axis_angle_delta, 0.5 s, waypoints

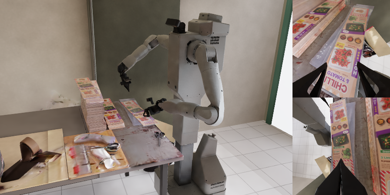R 358 -422 164, -17 53 -83, 98 -3 -21, 0. L 303 -83 67, 34 -70 -63, -91 -40 -5, 80. Camera 981 1690 899, -33 -88 -34, -94 35 0

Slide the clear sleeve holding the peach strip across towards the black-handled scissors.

right position: 0.3 0.0 0.2; rotation: -0.07 -0.85 -0.51 1.0
left position: -0.1 -0.1 -0.2; rotation: -0.07 -0.50 -0.86 0.9; gripper: 8.0
